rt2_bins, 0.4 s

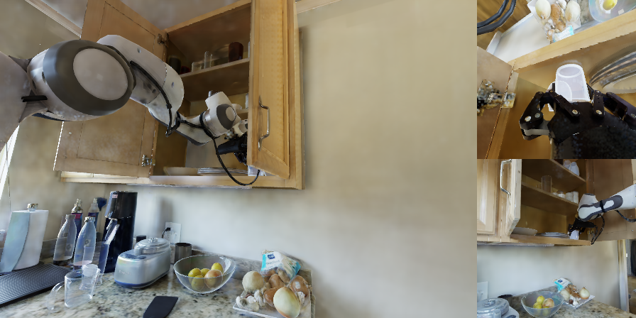R 778 -131 557, 67 -26 -69, 37 93 0, 71. Camera 8 -420 446, 88 44 17, 44 -90 4

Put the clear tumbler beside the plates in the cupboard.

0 128 128 129 128 128 128 0
